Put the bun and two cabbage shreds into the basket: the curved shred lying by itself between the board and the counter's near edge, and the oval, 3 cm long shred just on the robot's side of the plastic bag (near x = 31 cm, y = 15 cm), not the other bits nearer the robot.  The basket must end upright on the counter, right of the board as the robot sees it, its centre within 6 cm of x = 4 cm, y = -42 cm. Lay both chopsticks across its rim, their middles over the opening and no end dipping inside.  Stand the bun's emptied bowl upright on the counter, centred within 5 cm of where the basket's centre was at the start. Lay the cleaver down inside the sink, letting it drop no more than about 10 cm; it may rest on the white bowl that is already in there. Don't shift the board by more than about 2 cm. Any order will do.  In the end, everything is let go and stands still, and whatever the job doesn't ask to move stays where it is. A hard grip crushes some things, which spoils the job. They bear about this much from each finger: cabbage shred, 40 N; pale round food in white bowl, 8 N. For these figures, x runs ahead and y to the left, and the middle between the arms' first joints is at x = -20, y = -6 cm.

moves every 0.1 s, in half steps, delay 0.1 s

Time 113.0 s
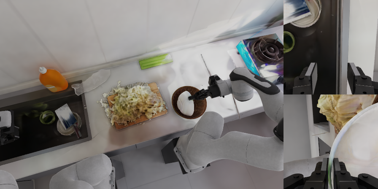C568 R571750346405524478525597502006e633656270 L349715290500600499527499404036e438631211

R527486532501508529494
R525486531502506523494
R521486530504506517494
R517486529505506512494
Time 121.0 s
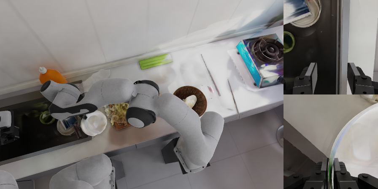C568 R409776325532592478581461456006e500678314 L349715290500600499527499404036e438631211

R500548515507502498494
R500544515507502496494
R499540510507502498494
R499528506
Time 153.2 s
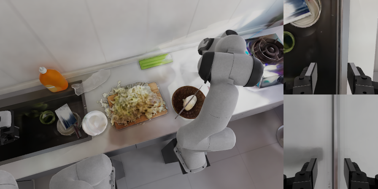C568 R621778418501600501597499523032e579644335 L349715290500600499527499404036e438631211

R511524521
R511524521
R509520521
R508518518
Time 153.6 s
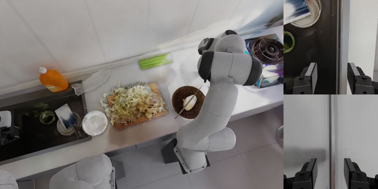C568 R622780419501600501597499523032e579645336 L349715290500600499527499404036e438631211

R506516516
R505514514
R505514514
R503512511
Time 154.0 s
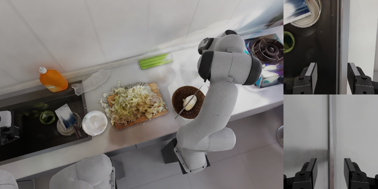C568 R622781420500600500597500523032e579647337 L349715290500600499527499404036e438631211

R504510507
R501506504
hold
hold
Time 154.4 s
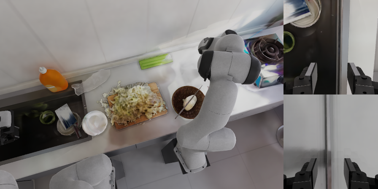C568 R623782421500600500597500523032e580648339 L349715290500600499527499404036e438631211

R499496498
R499496496
R499496496
R499496496
R499496496
R499496496
R499496496
R499496496
R499496496
R499496496
R499496496
R499496496
R499496496
R499496496
R499498496
R499498496
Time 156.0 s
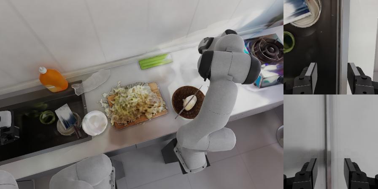C568 R623782421500600500597500523032e580648339 L349715290500600499527499404036e438631211

hold
hold
hold
hold
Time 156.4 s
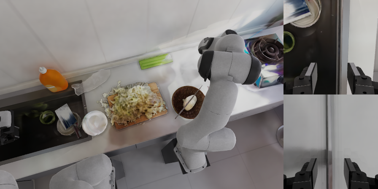C568 R623782421500600500597500523032e580647338 L349715290500600499527499404036e438631211

hold
R498512500
R494524499
R494532499
R495538503
R496534509
R498536514
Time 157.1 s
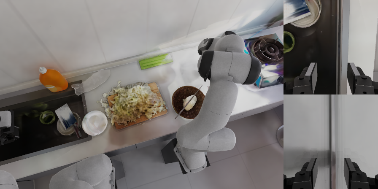C568 R622783418499600498597501523032e580648338 L349715290500600499527499404036e438631211

R502538517
R502540517
R504542517
R504542517
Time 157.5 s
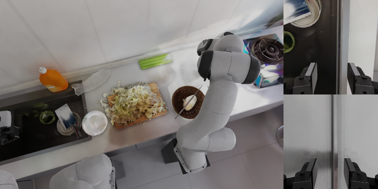C568 R621786418499600498597501523032e580649339 L349715290500600499527499404036e438631211

R504538517
R506532518
R505526520
R505522520
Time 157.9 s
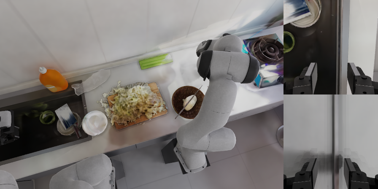C568 R621788418500600498597501523032e580650340 L349715290500600499527499404036e438631211

R505520520
R505520520
R506520518
R504516516
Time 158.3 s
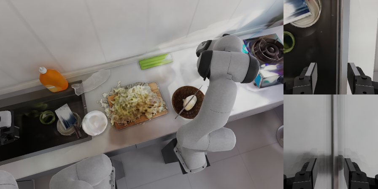C568 R621789419500600499597500523032e580651341 L349715290500600499527499404036e438631211

R505510514
R504502509
R501498504
R500496502
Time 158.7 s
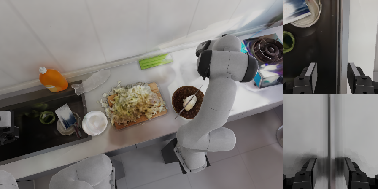C568 R622790421500600500597500523032e581652342 L349715290500600499527499404036e438631211

hold
R499498498
R499498496
R499498496
R499498496
R499498496
R499498496
R499498496
R499498496
R499498496
R499498496
R499498496
R499498496
R499498496500498500468
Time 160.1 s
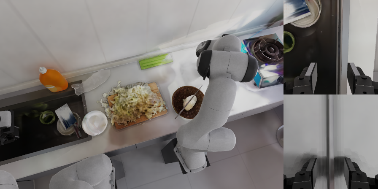C568 R622790421500600500597500523032e581652342 L349715290500600499527499404036e438631211

R499498498500498500468
R499498498500498500470
R499498498500500500484
R499498498500500500494
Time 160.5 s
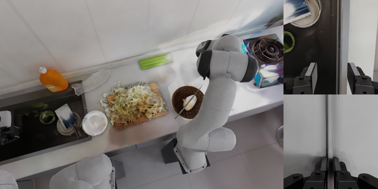C568 R622790421500600500597500524006e581652342 L349715290500600499527499404036e438631211

R499498498500500500494
R499498498500500500494
hold
hold
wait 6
